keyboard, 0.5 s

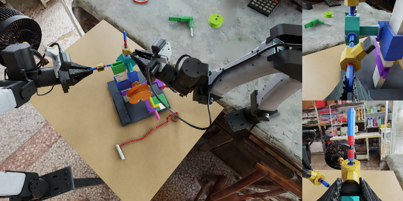R -56 486 344, -83 -10 54, 54 10 84, 20. L -216 534 318, 90 28 33, 34 0 -94, 8. Camera 709, -2 93 37, 100 2 0

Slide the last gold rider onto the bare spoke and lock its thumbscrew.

R> r4 w1 x12 L> x3
